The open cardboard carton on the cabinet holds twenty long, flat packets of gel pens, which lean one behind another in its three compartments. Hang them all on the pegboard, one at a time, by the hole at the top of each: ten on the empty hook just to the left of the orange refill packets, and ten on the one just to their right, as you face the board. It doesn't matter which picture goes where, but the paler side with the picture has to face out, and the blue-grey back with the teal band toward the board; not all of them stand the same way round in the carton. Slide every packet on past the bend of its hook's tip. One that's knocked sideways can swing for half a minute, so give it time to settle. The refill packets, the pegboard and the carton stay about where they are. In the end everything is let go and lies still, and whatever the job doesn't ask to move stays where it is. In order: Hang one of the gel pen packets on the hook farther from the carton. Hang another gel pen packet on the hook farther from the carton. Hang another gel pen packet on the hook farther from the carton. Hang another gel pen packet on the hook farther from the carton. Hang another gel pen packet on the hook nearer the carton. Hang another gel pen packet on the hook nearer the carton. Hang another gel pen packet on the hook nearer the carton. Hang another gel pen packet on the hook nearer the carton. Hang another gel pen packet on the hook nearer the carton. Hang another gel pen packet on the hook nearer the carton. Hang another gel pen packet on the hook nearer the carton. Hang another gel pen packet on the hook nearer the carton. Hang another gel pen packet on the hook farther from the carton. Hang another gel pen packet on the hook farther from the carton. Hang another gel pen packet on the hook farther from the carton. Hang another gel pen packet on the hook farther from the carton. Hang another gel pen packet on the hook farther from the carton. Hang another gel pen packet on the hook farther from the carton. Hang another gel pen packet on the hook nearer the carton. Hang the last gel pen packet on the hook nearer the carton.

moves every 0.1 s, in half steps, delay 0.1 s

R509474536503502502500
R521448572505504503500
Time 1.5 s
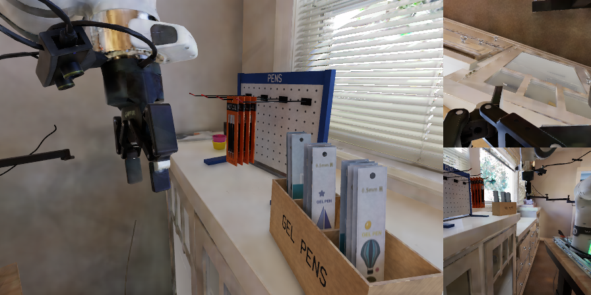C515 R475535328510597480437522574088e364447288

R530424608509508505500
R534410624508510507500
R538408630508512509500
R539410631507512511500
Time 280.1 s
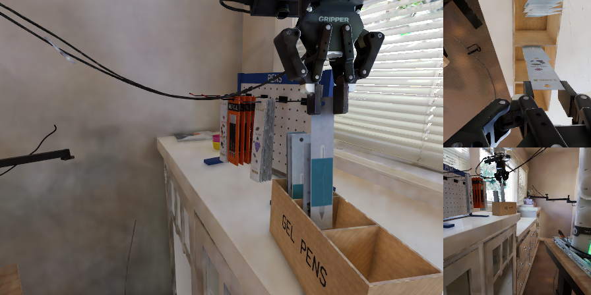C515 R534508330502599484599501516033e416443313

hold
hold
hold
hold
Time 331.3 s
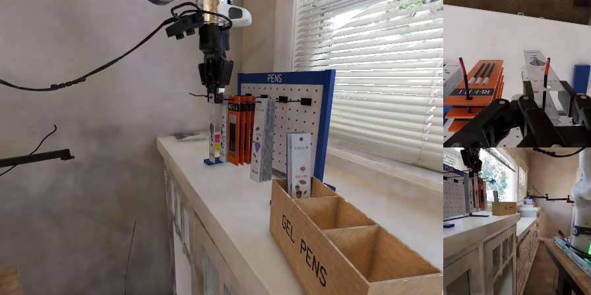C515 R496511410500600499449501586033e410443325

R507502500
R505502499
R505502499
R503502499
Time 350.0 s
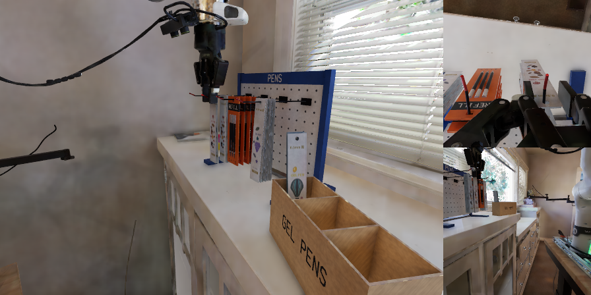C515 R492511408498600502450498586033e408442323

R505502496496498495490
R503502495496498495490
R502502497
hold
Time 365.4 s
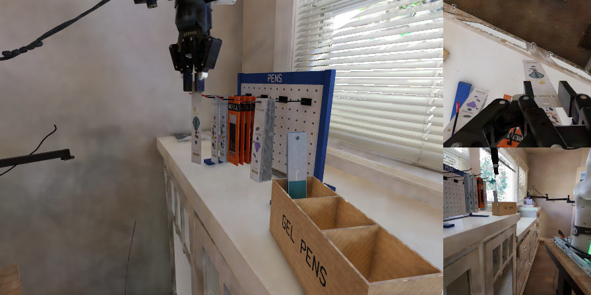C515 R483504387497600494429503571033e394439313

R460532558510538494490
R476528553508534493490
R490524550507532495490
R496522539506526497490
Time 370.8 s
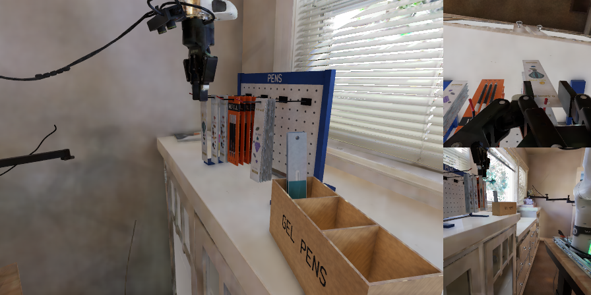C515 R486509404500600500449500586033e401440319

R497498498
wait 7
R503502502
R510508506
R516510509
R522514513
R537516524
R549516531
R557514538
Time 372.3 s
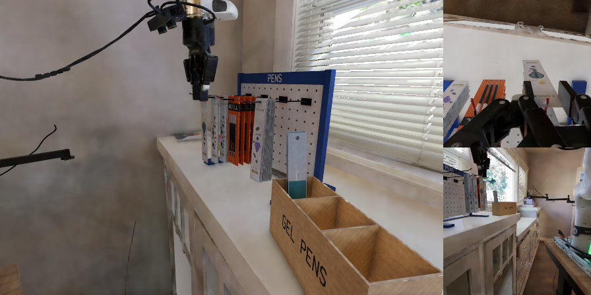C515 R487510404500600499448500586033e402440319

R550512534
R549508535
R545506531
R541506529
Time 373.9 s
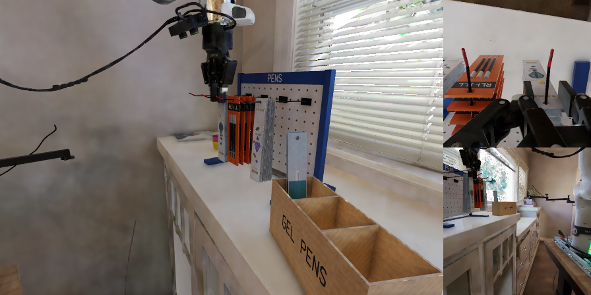C515 R498511411500600500448500585033e412443326

R505506503
R500506500
R497504498
R495502497
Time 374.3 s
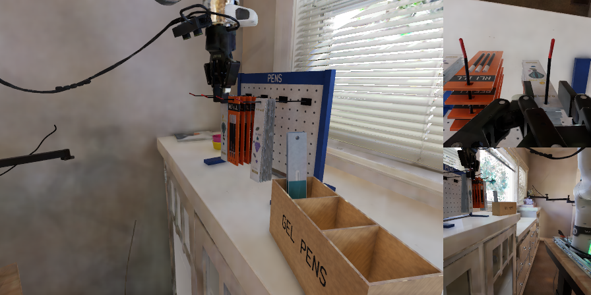C515 R499511411500600500448500586033e414444326

R495502497
R495500497
R497500498
R497500498
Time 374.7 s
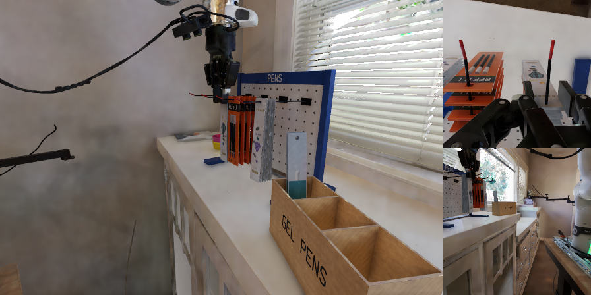C515 R499512411500600500449500586033e413444326

R497500498
R497500498
R497500498
R497500498
R497500498
R497500498
R497500498
R497500498
R497500498
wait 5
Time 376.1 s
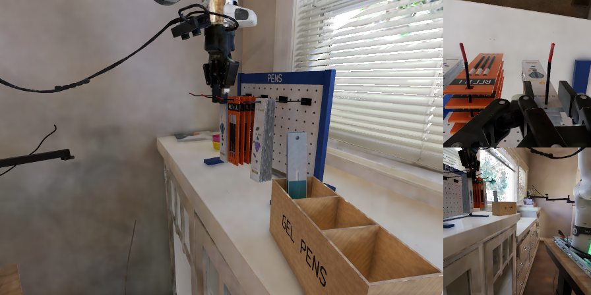C515 R498511411500600500448500586033e413444326

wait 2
R502500501500500500517
R502500501500500500517
R502500501500500500517
R502500501500500500509
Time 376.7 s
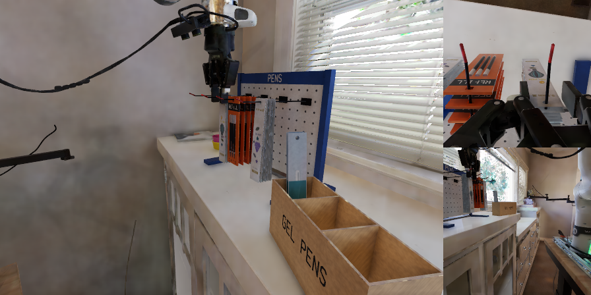C515 R498511411500600500449500586049e413444326

hold
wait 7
R502480501
R501460503
R501434503
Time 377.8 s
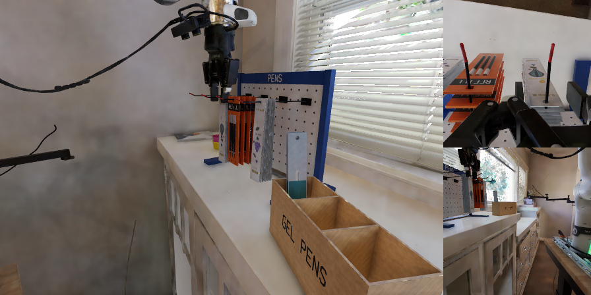C515 R498510411500600500449500586050e413444326

R499414502
R509432484498516499520
R518458469497532498520
R526482455497544498519
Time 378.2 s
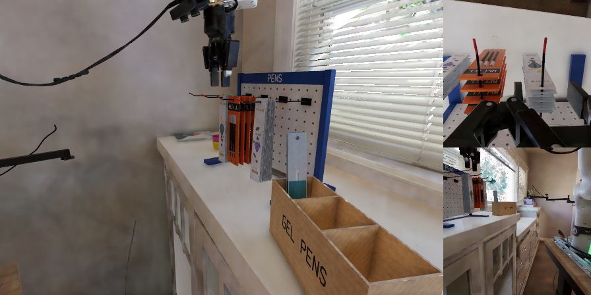C515 R499500409502600500454501589061e413444326

R528496447497550498509
R529498443497552498500
R526500439498554496500
R523500437498554496500
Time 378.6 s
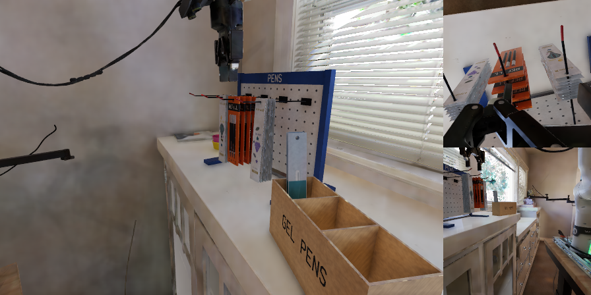C515 R505500402503600498479503598070e413444325

R519500435498554496500
R518500437498554496500
R520502438498554496500
R520502438498554496500
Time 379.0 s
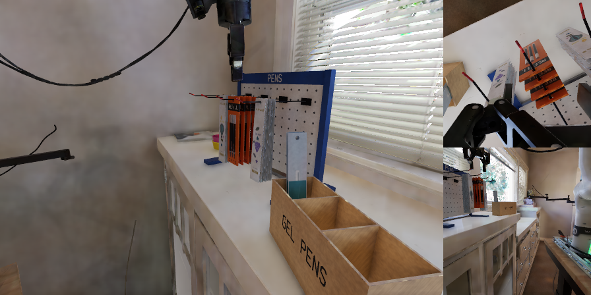C515 R509499394505600495507504600070e413443323

R522504439498554496500
R522504439498554496500
R520504438499554495500
R520502438499554495500
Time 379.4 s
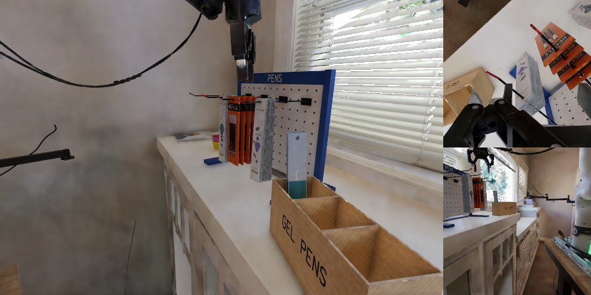C515 R514499385506600493535505594070e412443322

R520502438499554495500
R521502440498554496500
R521504440498554496500
R521504440498554496500
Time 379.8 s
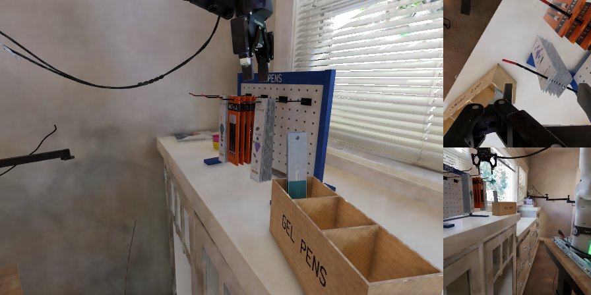C515 R519499377507599490560504580070e413443320

R521504440498554496500
R521504440498554496500
R521504440497554498500
R522508441498554499500
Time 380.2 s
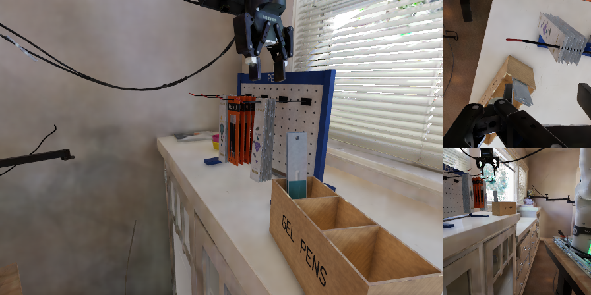C515 R523499368507599486580502561070e413443319

R526510443498554499500
R529518443498554499500
R533526443498554499500
R534548446498546499500
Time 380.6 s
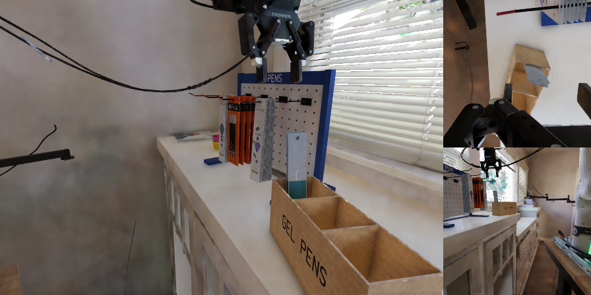C515 R526501358506599484593501536070e415443318

R532566449498540499500
R529572459498530499500
R522576471501520498500
R516572481501512498500
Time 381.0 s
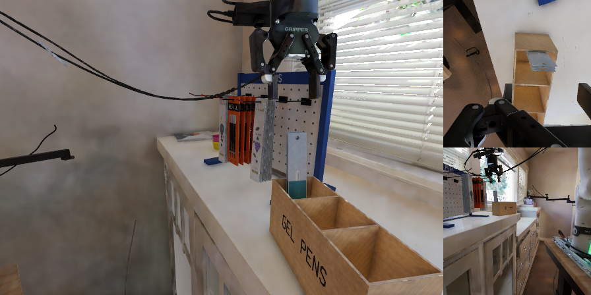C515 R530509351503598482598501519070e417444318

R510562487501506498500
R508550491
R507542492
R506536494
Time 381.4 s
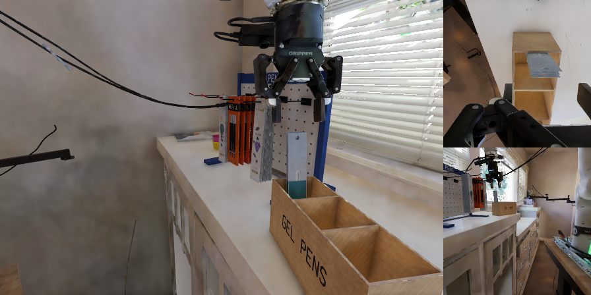C515 R531517349502598481599501516070e418444318

R506532494
R505530496
R505530496
R505528496
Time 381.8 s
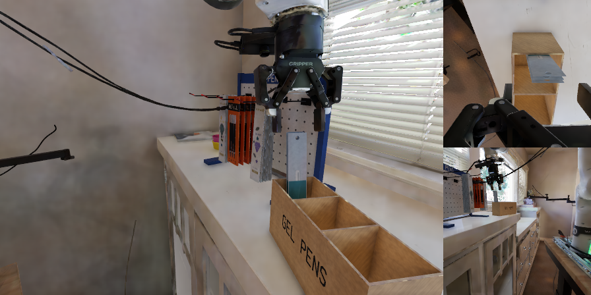C515 R531520349502598481599501516070e418444318

R505528496
R505524496
R505518496
R504512498
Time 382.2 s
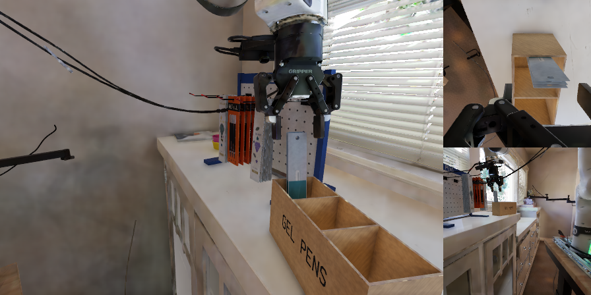C515 R531522348502598481599501516070e418444318

R505510499
R505508499
R503508499
R502506501
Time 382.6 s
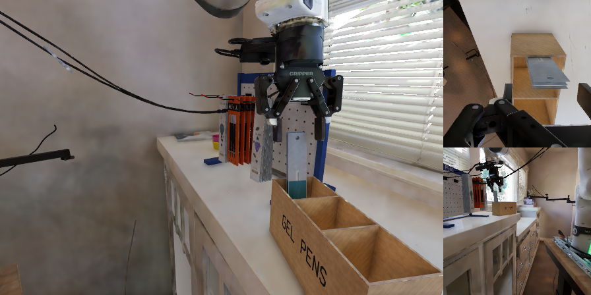C515 R532523348503598481599500516070e418444318

hold
hold
R500500504
hold
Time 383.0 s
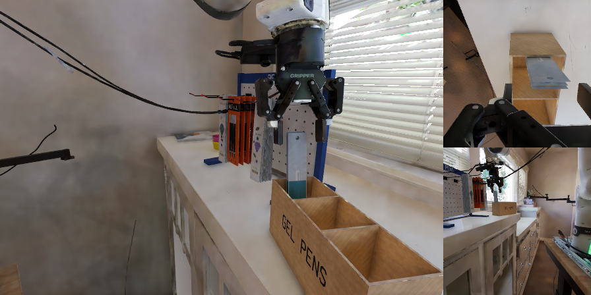C515 R532524348503598481599500516070e418444318

hold
hold
hold
R499500502
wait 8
R499500502502500501460
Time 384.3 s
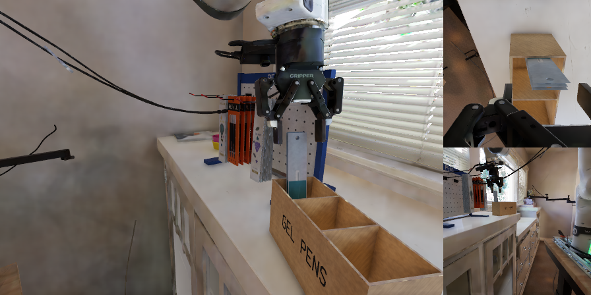C515 R532524348503598482599500516070e418444318

R499500502502500501460
R499500502502500501460
R500500500500500500461
R500500500500500500470
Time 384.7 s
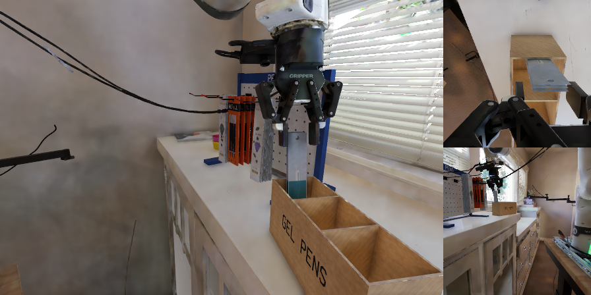C515 R532524348503598482599500516041e418444318

R500500500500500500479
R500500500500500500486
R500500500500500500486
R500500500500500500486
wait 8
R501486498
R502472497
R501424503
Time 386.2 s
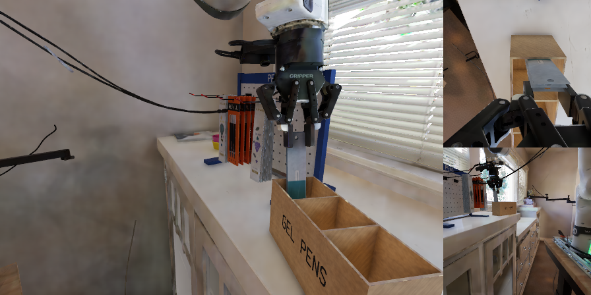C515 R532523348503598482599500516033e418444318

R497380505
R494394506
R492426507
R491466504
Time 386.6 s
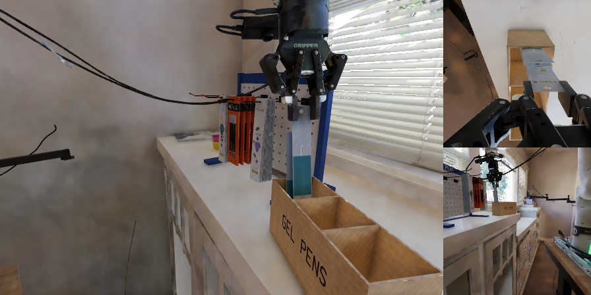C515 R533510349505598483599498516033e418444318

R492490502
R492496502
R492496502
R495496501
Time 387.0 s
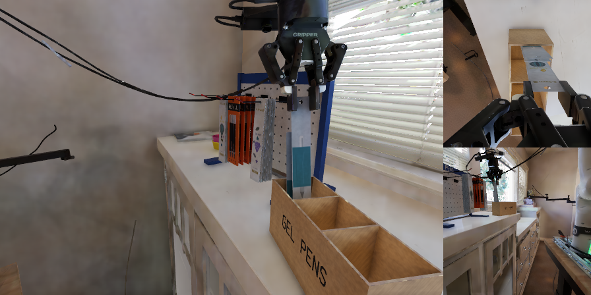C515 R532509349503598483599499516033e417444318

R499496502
hold
hold
hold
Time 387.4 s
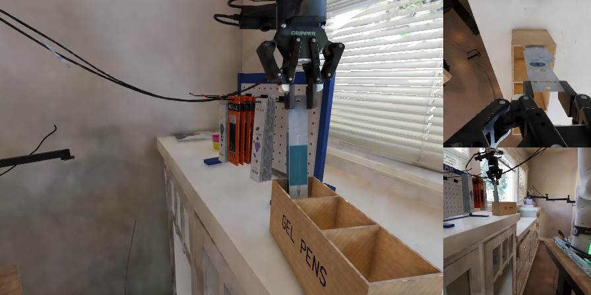C515 R531508349503598482599500516033e418444318

hold
hold
R498454503
R497406510
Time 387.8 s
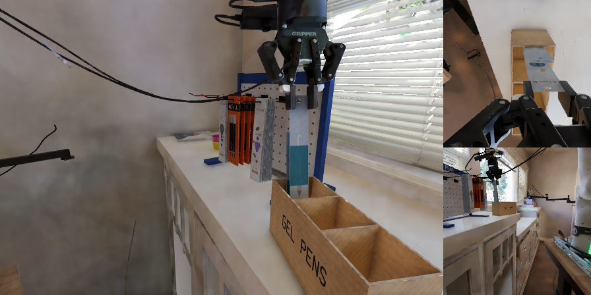C515 R531508349502598482599501516033e418444318

R473400507499490502490
R451412501499478502490
R443444495500474504490
R424468491500466504490
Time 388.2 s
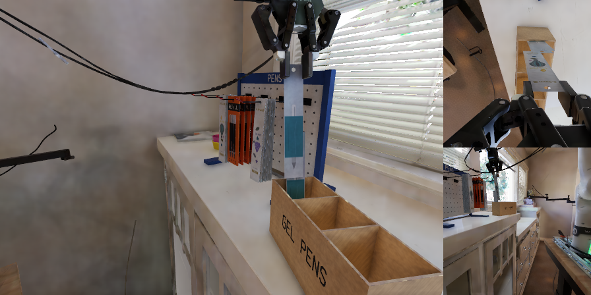C515 R527494350502598482597502522033e416443318

R409482489500460504490
R417494491500466504490
R418506506500462504490
R423514518502456504490
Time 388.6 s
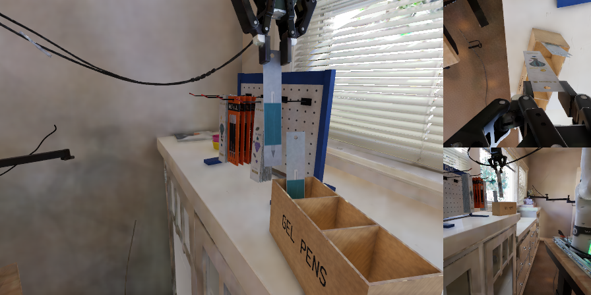C515 R518491350502598482592505538033e409441315

R428522532502448504490
R435528543505444503490
R441530549506444501490
R445530551506444501490
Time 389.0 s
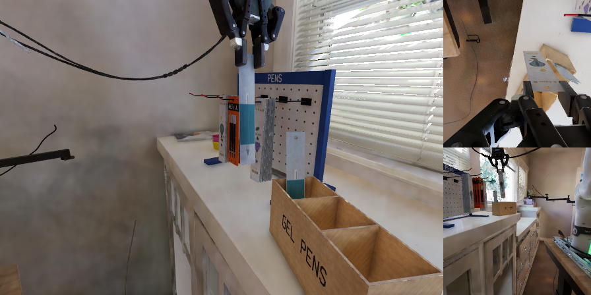C515 R509493357502599484579508560033e403440313

R448530551506444501490
R449530552507442500490
R450530550509442501490
R450530550509442501490
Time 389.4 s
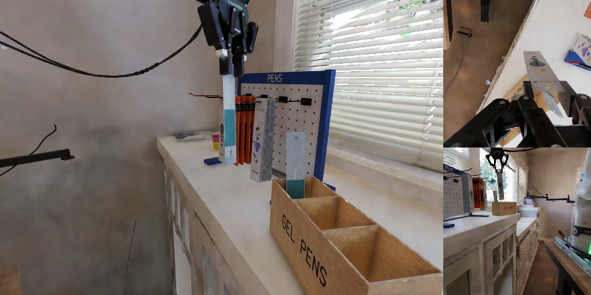C515 R503496365503599487559509580033e400439312

R449528549507444500490
R449528549507444500490
R449528552507444500490
R449528552507444500490
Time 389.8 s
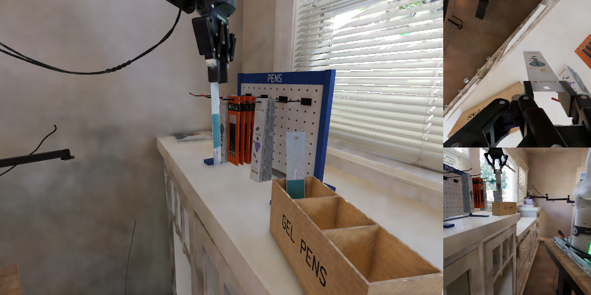C515 R497499374503599490535508593033e397439312

R450528550506444501490
R450528550506442501490
R450528550509442501490
R452528551509444501490
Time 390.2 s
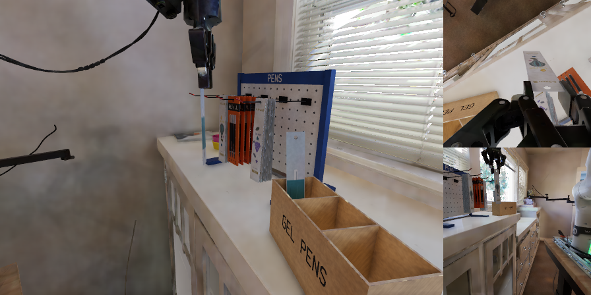C515 R490502382502600493507507600033e396439311

R452528551509444501490
R453528549507444500490
R458528552507444500490
R462528554507444500490
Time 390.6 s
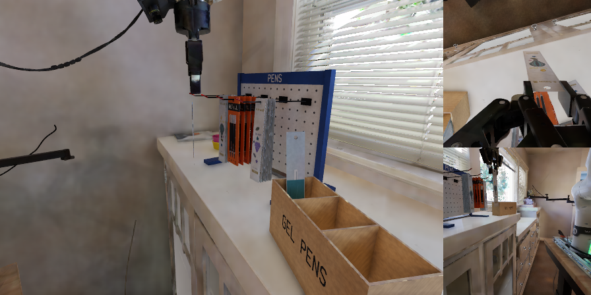C515 R484505391501600496479504598033e395439312

R479526557506448501490
R495526557506454501490
R508524551506462501490
R522516543505474499490
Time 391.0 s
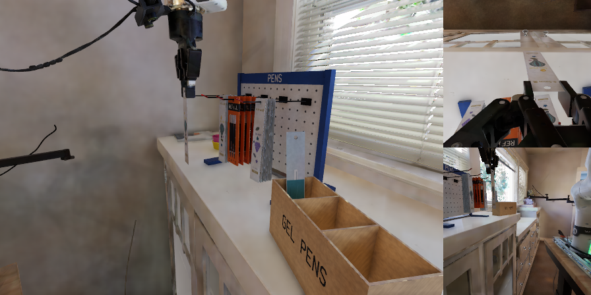C515 R480508398499600498456502590033e397439313

R528510535505484499490
R530504529504490498490
R529502526504492498490
R527502521504494498490
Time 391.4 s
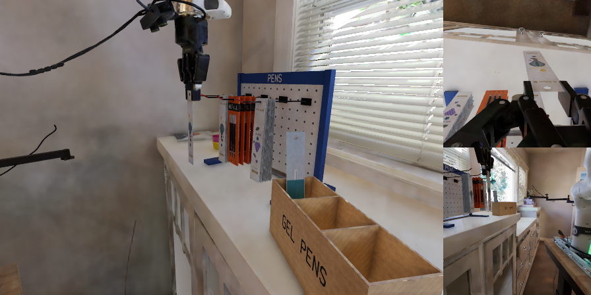C515 R483509402499600498451501587033e400440316

R527502518504496498490
R526502515
R524502514504496498490
R520502509
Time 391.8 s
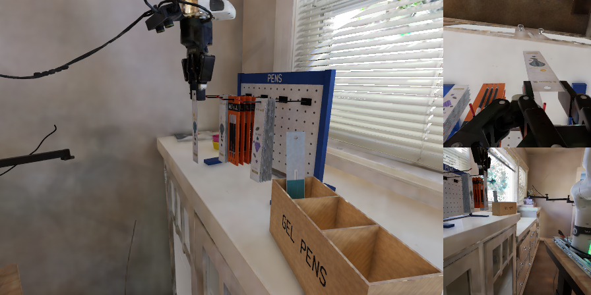C515 R485509404499600499450501586033e402440318

R515502506
R512502503
R511502502
R509502501
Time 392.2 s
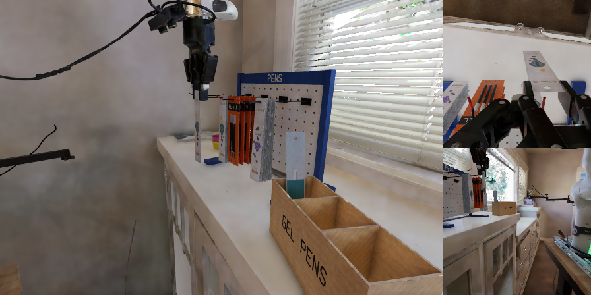C515 R486509404499600499449501586033e403440319

R506502501
hold
hold
R497502501
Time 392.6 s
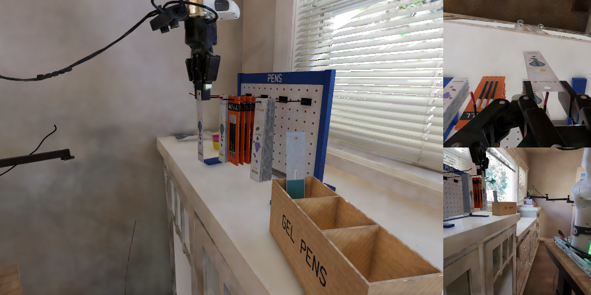C515 R488509404500600500448500586033e403440319

R496502500
R496502500
R497502498
R497502498
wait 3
